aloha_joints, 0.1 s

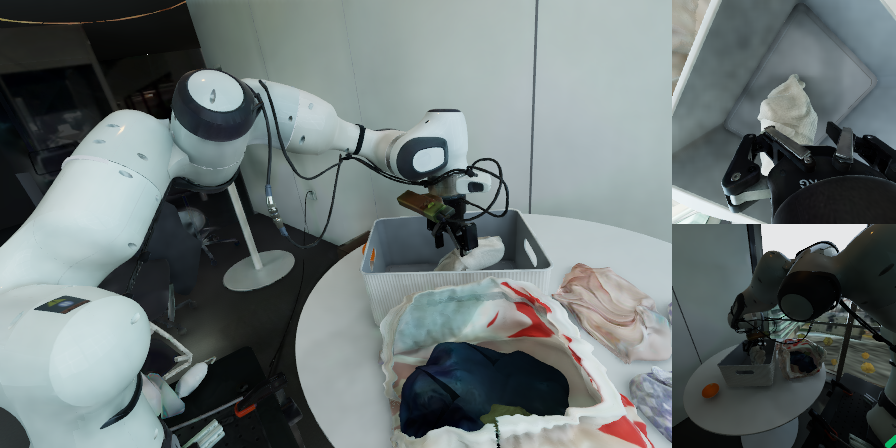R joints 46 55 -47 -82 43 118 -4, 701 145 110, -2 0 -100, 11 99 0, 88. Camera 188 -392 556, 36 85 -40, 87 -46 -20
[0.795, 0.963, -0.822, -1.431, 0.749, 2.059, -0.070, 1.00]

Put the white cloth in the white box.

[0.841, 0.979, -0.879, -1.450, 0.800, 2.062, 0.404, 1.00]
